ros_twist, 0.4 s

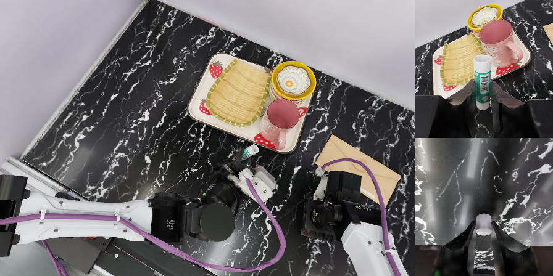R 263 -235 22, 5 2 -100, 25 -97 -1, 19. L 313 -1 199, 98 -15 -15, -19 -93 -32, 19. Camera 148 1 766, 28 15 -95, 47 -88 0

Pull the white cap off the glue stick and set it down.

right_twist: {linear: {x: 0.003, y: 0.004, z: 0.000}, angular: {x: 0.00, y: -0.01, z: 0.01}}
right_gripper: {position: 0.000}
left_twist: {linear: {x: 0.000, y: -0.002, z: 0.002}, angular: {x: -0.01, y: 0.00, z: 0.00}}
left_gripper: {position: 0.000}
